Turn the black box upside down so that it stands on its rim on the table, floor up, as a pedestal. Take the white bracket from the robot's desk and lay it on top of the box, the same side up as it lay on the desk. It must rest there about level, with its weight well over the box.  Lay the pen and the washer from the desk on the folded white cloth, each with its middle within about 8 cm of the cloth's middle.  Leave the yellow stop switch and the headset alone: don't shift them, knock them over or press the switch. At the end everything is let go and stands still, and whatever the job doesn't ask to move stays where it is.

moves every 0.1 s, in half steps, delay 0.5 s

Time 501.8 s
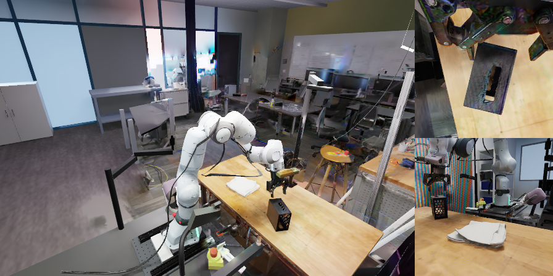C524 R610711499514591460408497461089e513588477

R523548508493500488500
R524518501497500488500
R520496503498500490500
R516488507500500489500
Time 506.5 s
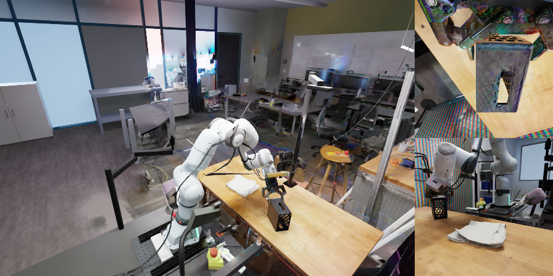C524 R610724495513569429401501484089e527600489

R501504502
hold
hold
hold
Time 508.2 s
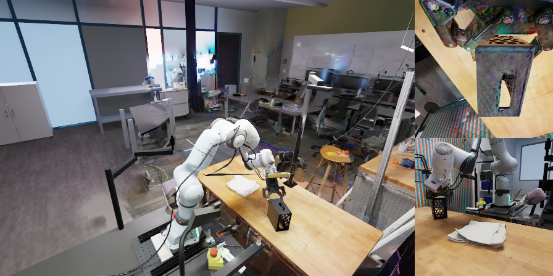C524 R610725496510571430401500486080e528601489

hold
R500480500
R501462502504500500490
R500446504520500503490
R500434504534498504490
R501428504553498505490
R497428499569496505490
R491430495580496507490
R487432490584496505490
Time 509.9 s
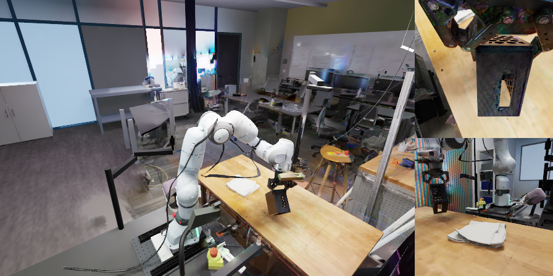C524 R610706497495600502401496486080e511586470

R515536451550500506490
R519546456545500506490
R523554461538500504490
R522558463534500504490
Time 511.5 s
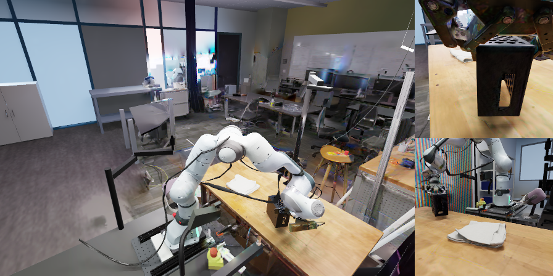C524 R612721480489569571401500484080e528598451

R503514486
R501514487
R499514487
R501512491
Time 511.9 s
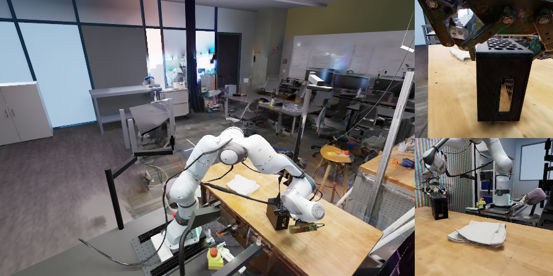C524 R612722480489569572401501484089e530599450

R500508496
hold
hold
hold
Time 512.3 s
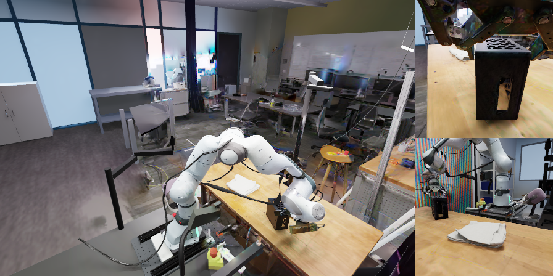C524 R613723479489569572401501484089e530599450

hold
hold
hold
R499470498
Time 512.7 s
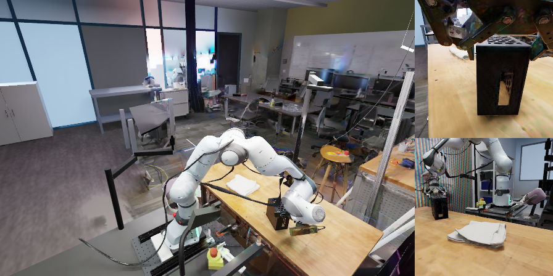C524 R613724478489569572401500485089e531600450

R500440494
R497402486499502503500
R494374479497504503500
R469396465490524517500
R446430455483544528500
R418466451479558539500
R403488450478566543500
R398496450476572544469
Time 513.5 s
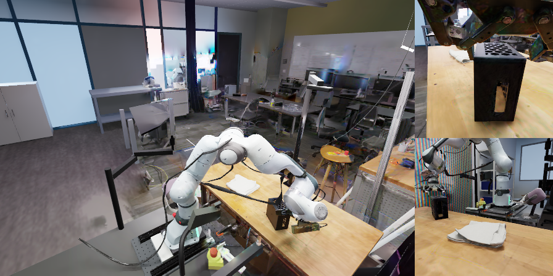C524 R614718478489568573401502484089e529598450

R399496452475576545469
R400494454475576545472
R400492454475576545483
R399494452474576543494
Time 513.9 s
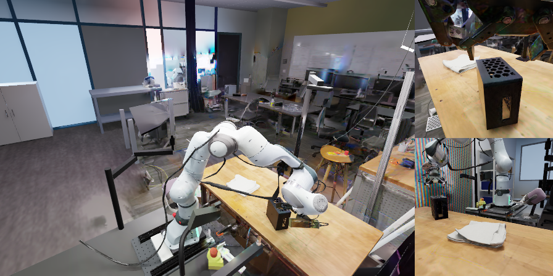C524 R610707470496571570401487507089e518590453

R400496449472576543500
R400506449472576543500
R400514449474576543500
R399528447474576543500
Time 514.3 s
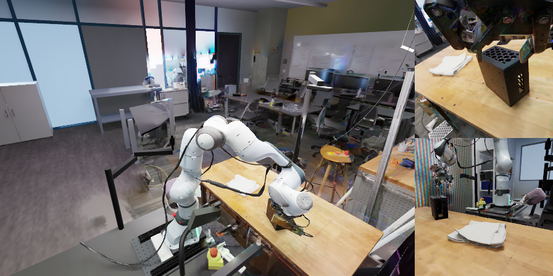C524 R599707463503577563415469543058e506584456

R398540444474576543500
R399554441474576543500
R401564440474576543500
R402572442474576543500
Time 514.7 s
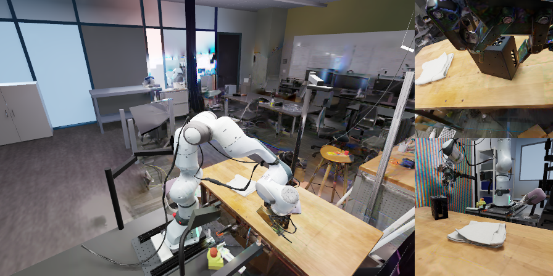C524 R587708455507585552445459573058e495581459

R404576441474574543500
R406578443474574543500
R408582442474574543500
R410588441474574543500
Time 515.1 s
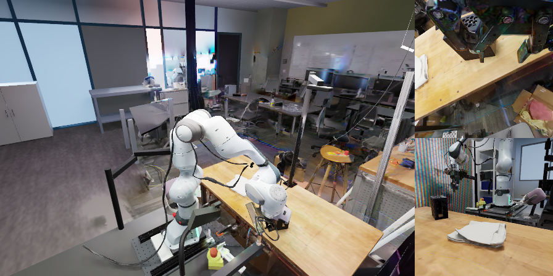C524 R576714448505590542479459589058e489579460

R408594442474574543500
R405598439475570540500
R401600436478566537500
R416586445481552529500
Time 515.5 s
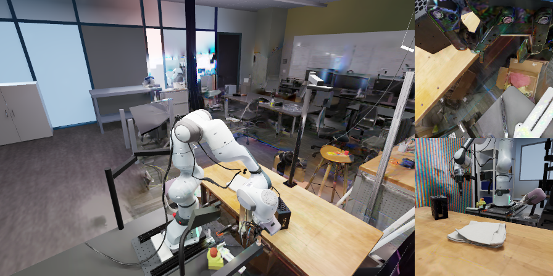C524 R562725439497595531526471592058e490580459

R430570455485538523500
R457544474491524514500
R478524487492514507500
R493510492493508503500
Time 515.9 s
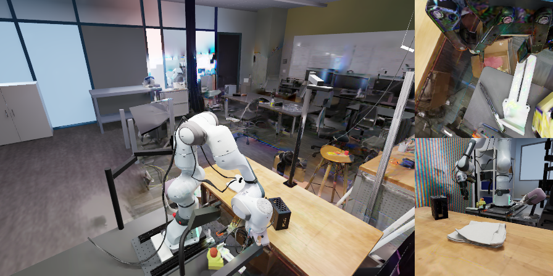C524 R548738430487596523560489579058e497582454

R497504493494506502500
R497504493494504502500
R496504495494504502500
R496504495
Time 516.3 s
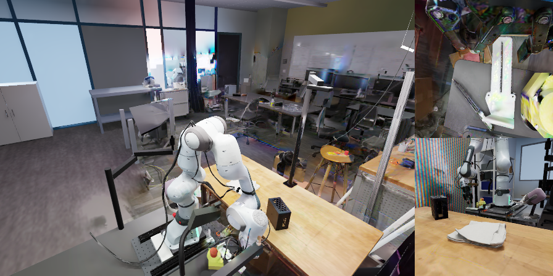C524 R540746425481596522571498570058e503584449

R495504498
R496504500
R496502501
R496502501
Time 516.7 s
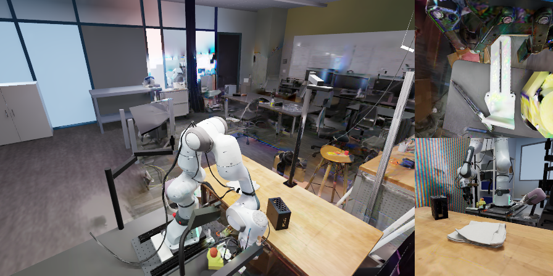C524 R540746425481596521572499569058e503584449

R496500501
hold
hold
hold
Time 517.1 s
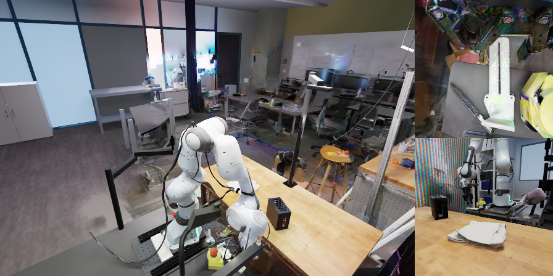C524 R540746424481596520573500568058e503584448

hold
R494512502
R488524503
R485536506
R487542510
R491544510
R496542510
R498534507
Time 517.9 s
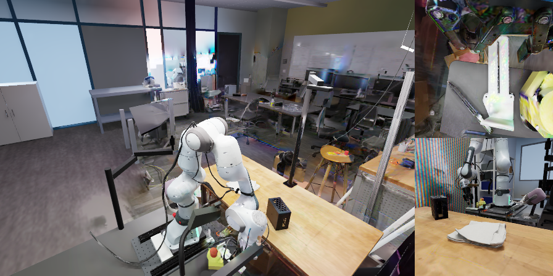C524 R539747424481596520573501568058e504585448

R501528504
R503520501
R506518500
R508516499
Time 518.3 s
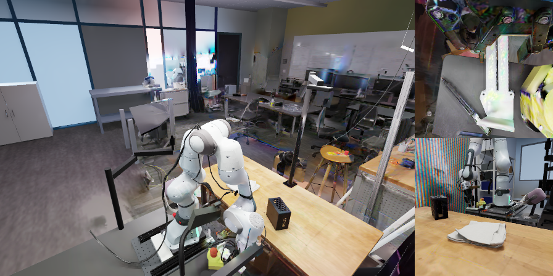C524 R537753425480596519573502568058e508587446

R508516499
R510516498
R510516498
R510516498
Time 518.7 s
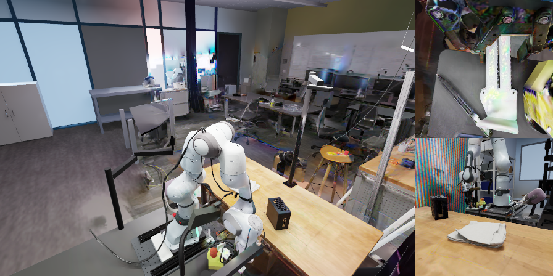C524 R536756426480596519574502568058e511589444

R510516498
R510516498
R510516498
R510516498
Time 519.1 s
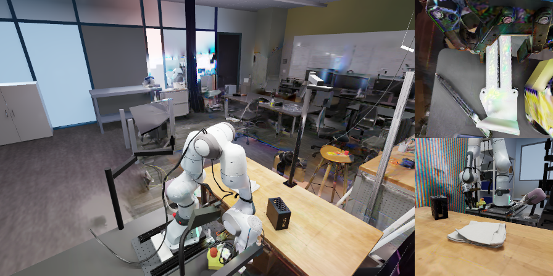C524 R536757426480596519574502568058e512589444

R510516498
R510514498
R510514498
R510514498
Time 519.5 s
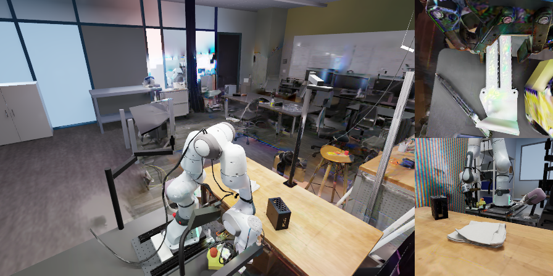C524 R536757426481596519573501568058e512589444

R510514498
R510514498
R510514498
R510514498
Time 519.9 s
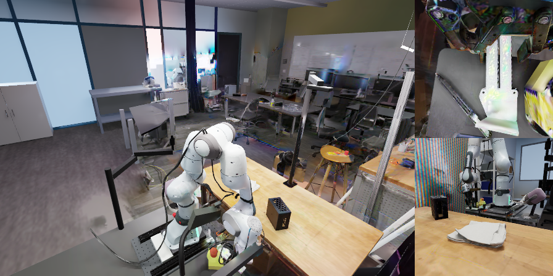C524 R536757426481596520573500568058e512589444

R510506498
R510498498
R510498498500500500491
R510498498500500500491
R507500497500500500493
R502500495
R502500495
R502500495
R502500495
R502500495
R502500495
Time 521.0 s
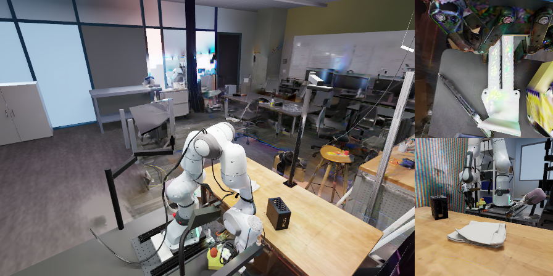C524 R537756426482596520573500569050e512589444

R500500496
R500500496501502502460
R499500498501502502460
R496498501501502502460
R491494506501502504460
R491494506501502504460
R491494506501502504460
R491494506
R491494506
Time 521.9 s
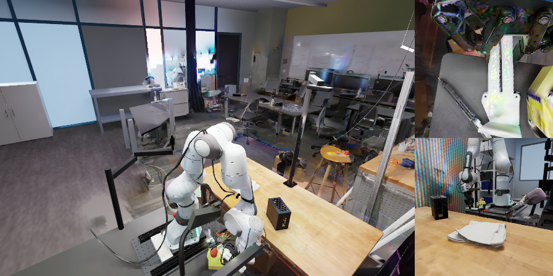C524 R538756425482596519573500569042e512589444

R493494505
R495494504
R512470497
R529448493
R559406496499502498490
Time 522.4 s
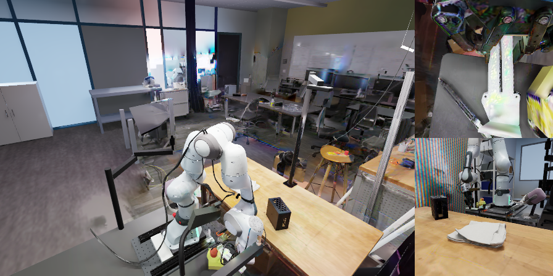C524 R538756425482596520573500568042e512589443

R581372502499504496490
R592352537498512494490
R593346566498518494490
R590350591496522495490
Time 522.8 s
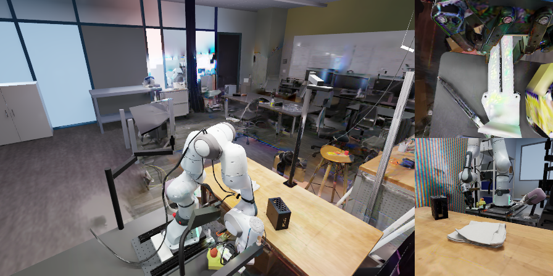C524 R538755425479596521574501568042e510588445

R589356605499526496490
R596368612500528496490
R603380612500530496490
R614400614500530496490
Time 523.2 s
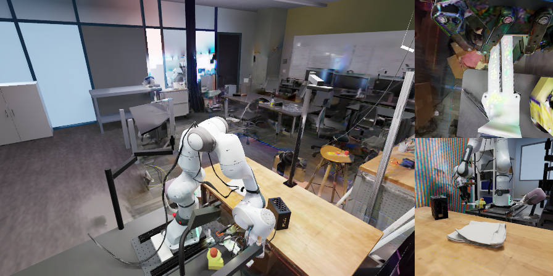C524 R550738428480596522577501564042e501583452

R624418617500530496490
R633442617503530497490
R642462618504530499490
R649486615504530500490
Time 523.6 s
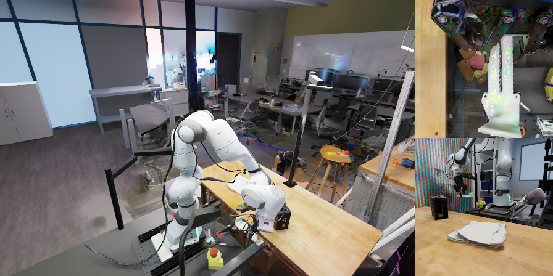C524 R565719443484596523585502553042e491580460

R657506614505530502490
R654516607507528502490
R651520599506526500490
R625518577506522498490
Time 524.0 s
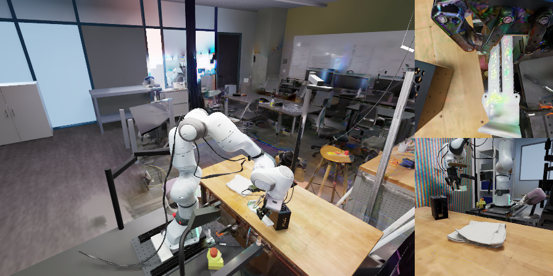C524 R583708460490597523592500539042e492580463

R601514559505516496490
R568506535505510496490
R545500521503506497490
R529494512502504495490
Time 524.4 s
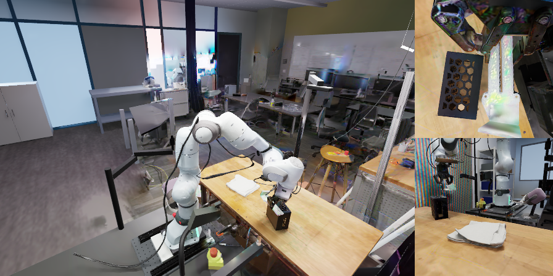C524 R602708475491597525596502526042e504583463

R522492511502502495490
R517492510
R515492511
R513494510
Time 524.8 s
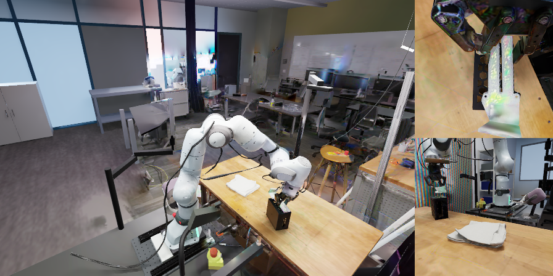C524 R612711481492596526598503520042e513587463

R510496509
R506498504
hold
hold
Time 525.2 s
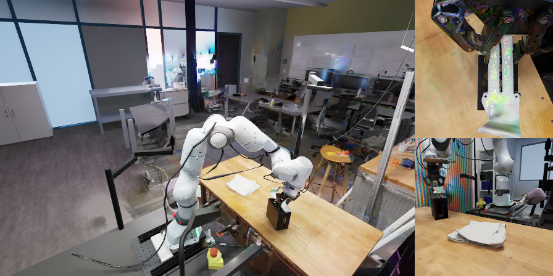C524 R613710482493596526598502520042e514587463

hold
hold
hold
R497520499
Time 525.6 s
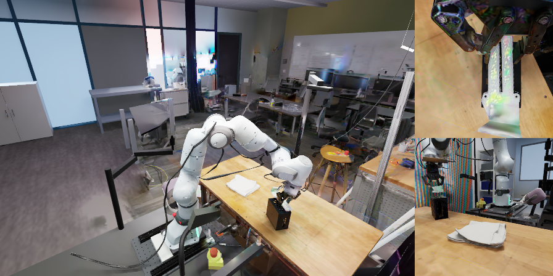C524 R614709483494596527598500520042e514587463

R498538501
R496542501
R494542502
R493532503
R492522501
R492512501500498500522
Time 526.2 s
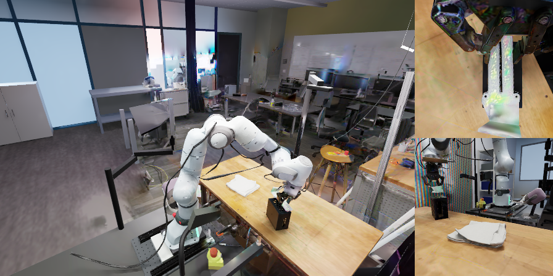C524 R615711483495596527598500519042e515588463

R492504501499498498522
R492502501499498498522
R490500502499498498515
R490500502500498500505
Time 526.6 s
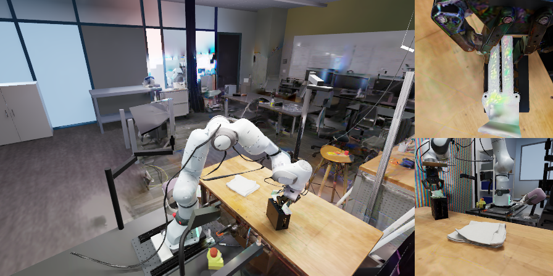C524 R615717483494596527598501518042e518589463

R488500503
R490500502
R490500502
R494498500
